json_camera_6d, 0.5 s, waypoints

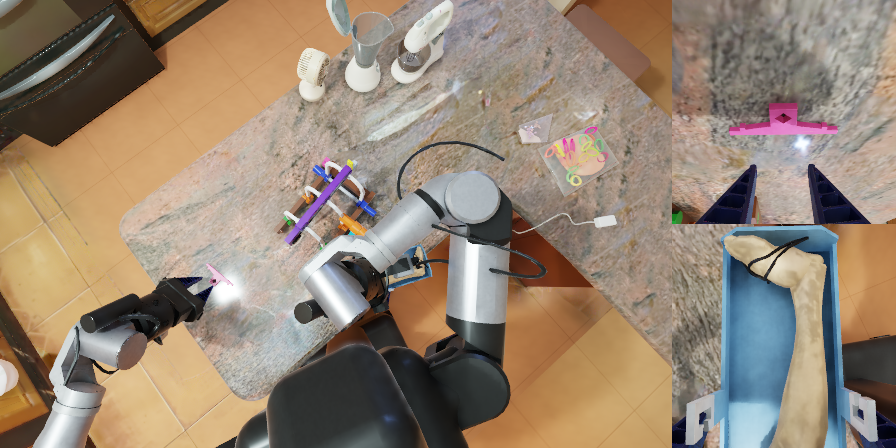R 112 120 829, 47 0 88, 30 94 -16, 86. L -338 156 885, 25 -17 95, -79 -61 10, 36. Camera 960, 0 -17 -99
{"right": {"position": [0.112, 0.120, 0.829], "rotation": [0.830, -0.341, -0.443, 0.299, 0.940, -0.163], "gripper": 0.086}, "left": {"position": [-0.338, 0.156, 0.885], "rotation": [-0.559, 0.776, 0.291, -0.789, -0.606, 0.101], "gripper": 0.036}}

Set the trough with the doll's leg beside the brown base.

{"right": {"position": [0.027, 0.156, 0.836], "rotation": [0.847, -0.276, -0.454, 0.220, 0.960, -0.172], "gripper": 0.045}, "left": {"position": [-0.338, 0.156, 0.885], "rotation": [-0.561, 0.775, 0.291, -0.787, -0.608, 0.102], "gripper": 0.035}}
